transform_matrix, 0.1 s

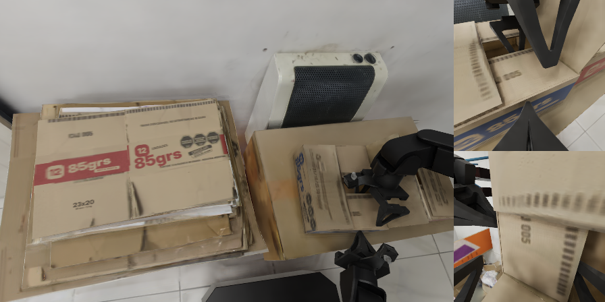R 387 -140 98, -55 10 -83, 83 -6 -56, 99. L 323 -102 79, 80 -46 -37, -50 -87 0, 0. Camera 315 322 733, 38 -15 -92, -12 -99 11
right matrix: 0.105 0.828 -0.551 0.387 0.993 -0.060 0.099 -0.140 0.049 -0.558 -0.828 0.098; gripper: 0.099
left matrix: 0.322 -0.501 0.803 0.323 -0.190 -0.865 -0.463 -0.102 0.927 -0.004 -0.374 0.079; gripper: 0.000

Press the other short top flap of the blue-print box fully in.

right matrix: 0.096 0.826 -0.555 0.388 0.994 -0.048 0.101 -0.137 0.056 -0.561 -0.826 0.108; gripper: 0.100
left matrix: 0.321 -0.501 0.804 0.325 -0.190 -0.866 -0.463 -0.101 0.928 -0.004 -0.374 0.079
